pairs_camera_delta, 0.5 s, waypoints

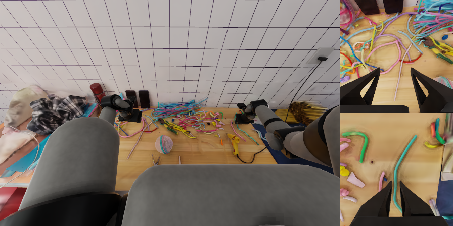R 492 69 787, 1 42 91, 100 0 -1, 19. L -218 38 663, 3 34 94, 100 7 -6, 74. Base. Camera 631, -1 -70 -71

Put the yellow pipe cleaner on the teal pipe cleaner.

R: position x=-16 y=-49 z=-47 rotation rx=+5.1 ry=-2.1 rz=-1.9 grip=+1 | L: position x=+0 y=+0 z=+0 rotation rx=+0.1 ry=+0.0 rz=+0.0 grip=+1 | base forward=+0 left=+0 turn_left=+0.0
